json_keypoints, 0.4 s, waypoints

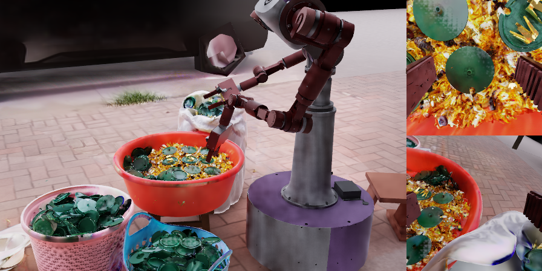R 272 -411 638, 92 0 -39, 12 -95 28, 92. L 288 -139 455, 27 -18 -95, -51 -86 2, 70. Camera 541 1834 1284, -10 -93 -34, -99 11 0
{"right": {"points": [161.8, -412.0, 685.4, 265.5, -358.1, 623.0, 279.1, -464.9, 653.9]}, "left": {"points": [255.5, -118.0, 569.0, 265.2, -178.1, 456.1, 310.9, -100.0, 454.7]}}

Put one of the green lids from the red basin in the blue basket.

{"right": {"points": [162.9, -411.4, 687.4, 266.5, -357.5, 625.0, 280.2, -464.3, 656.0]}, "left": {"points": [242.9, -97.6, 519.0, 270.5, -153.1, 412.9, 297.2, -107.8, 409.3]}}
